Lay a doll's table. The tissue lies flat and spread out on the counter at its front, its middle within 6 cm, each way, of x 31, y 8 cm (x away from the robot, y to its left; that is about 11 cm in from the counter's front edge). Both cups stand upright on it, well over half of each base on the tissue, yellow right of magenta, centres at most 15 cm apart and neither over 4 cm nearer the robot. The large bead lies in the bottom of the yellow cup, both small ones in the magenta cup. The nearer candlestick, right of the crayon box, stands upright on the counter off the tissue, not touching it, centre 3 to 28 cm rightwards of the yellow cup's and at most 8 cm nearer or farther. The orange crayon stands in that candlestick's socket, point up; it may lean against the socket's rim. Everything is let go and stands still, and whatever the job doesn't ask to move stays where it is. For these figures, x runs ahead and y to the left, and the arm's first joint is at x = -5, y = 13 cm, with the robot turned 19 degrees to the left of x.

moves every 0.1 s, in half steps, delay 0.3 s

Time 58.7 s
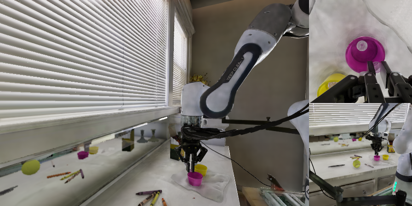C501 R536572398499600500400499495015e619430363

R517486497
R516486498
R516486498
R513486498
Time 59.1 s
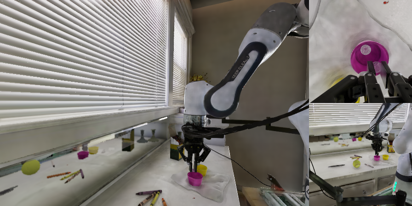C501 R538571397499600499400499500015e622430363

R508488500
R504492498
hold
hold
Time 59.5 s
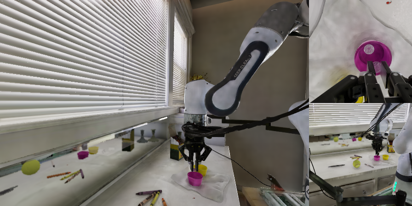C501 R539570397501600500400501501015e624430363

R500504500
R500504500
R499504501
R499504501
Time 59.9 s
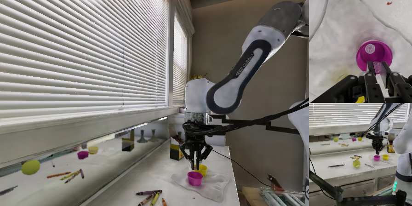C501 R540568396501600500400501501015e625430363

R497502503
R497502503
R497502503
R497502503
R497516503
R497532503
R496540504501500501514
R493544504500500503506
R493522502500500503506
R493496496
R493456504503498503500
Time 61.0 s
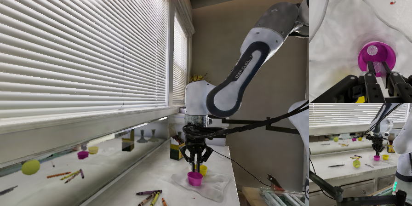C501 R541571397502600500400502501019e623430363

R493424516507496504500
R507412559521492504511
R521410600534488505511
R536424636545486504517
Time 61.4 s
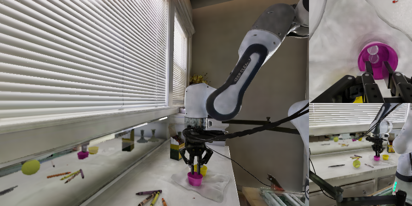C501 R540572397502600502400502500021e622430363

R545440656554482504509
R550452654557480507515
R548460644557478510507
R546468618550478511511
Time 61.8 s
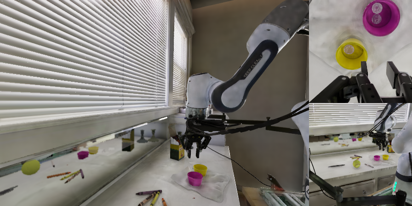C501 R543561414500598521400502493037e631429361

R545470595544480514505
R542470572539480514508
R540470560533482515500
R535472544529484513506
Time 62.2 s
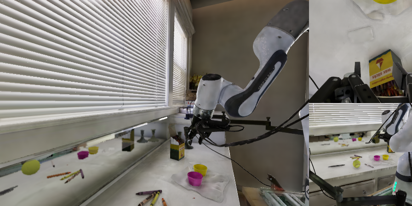C501 R551554438495587550401503484052e633429358

R529474536524484512500
R521476525519486512500
R513478521514488511500
R506482514507492510500
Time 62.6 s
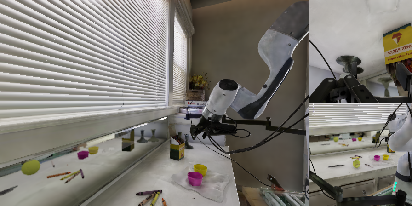C501 R559551450486574565403503476060e634429356

R502486507504494507500
R496490502500494506500
R493494496499496504500
R491494495497496506500
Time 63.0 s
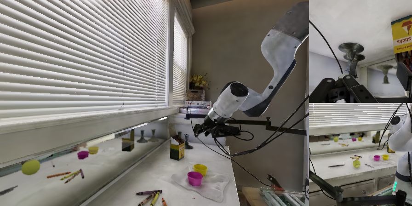C501 R563548454481567571404503472061e636430355

R491496495497496506500
R491496495496496504500
R491496495
R491496495
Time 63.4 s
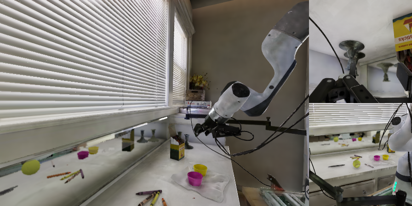C501 R563548454480566572404502471061e636430355

R496498496
hold
hold
hold
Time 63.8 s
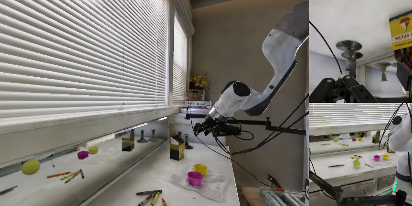C501 R562547454478567571405500470061e637430355

hold
R503502511501500499500
R502504524503502497500
R503508558505504494500
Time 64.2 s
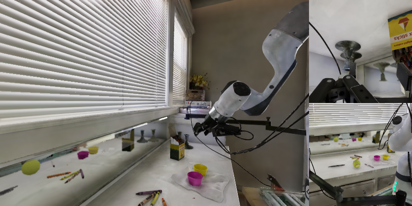C501 R562547454477567571405500470061e637430355

R504516589507504490500
R505526629508506486500
R504536656509508484500
R496546667509508484500
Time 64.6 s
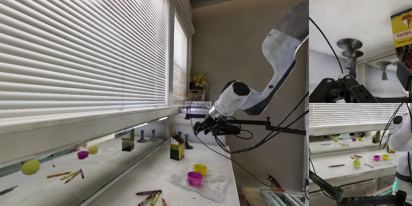C501 R563546457478566572404501470061e636430357

R488552667509508484500
R475558658509508484500
R465562648508508483500
R458560631508508486500
